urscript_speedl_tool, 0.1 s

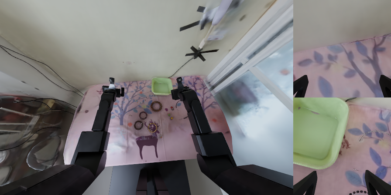R 224 510 342, -2 74 67, 97 -15 20, 65. L -239 521 383, -7 55 83, 99 15 -1, 99. Base. Camera 606, 0 87 50, 100 0 0

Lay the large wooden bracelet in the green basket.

speedl(in_tool([-0.061, -0.311, -0.085, 0.49, -0.78, -0.39]), a=5) # right
rq_move(152) # right
speedl(in_tool([0.000, 0.000, 0.000, 0.00, 0.00, 0.00]), a=5) # left
rq_move(3) # left
set_base([0.000, 0.000, 0.00])
